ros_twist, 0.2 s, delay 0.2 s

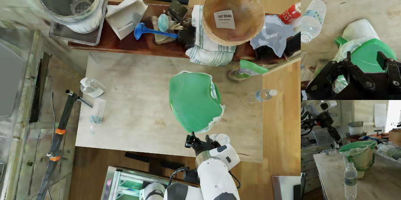R 388 -93 257, 44 0 -90, -1 100 -1, 57. Camera 384 120 995, 14 3 -99, 23 -97 0

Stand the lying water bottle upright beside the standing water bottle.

twist: {linear: {x: -0.010, y: 0.101, z: -0.007}, angular: {x: 0.00, y: 0.00, z: 0.00}}
gripper: {position: 0.058}
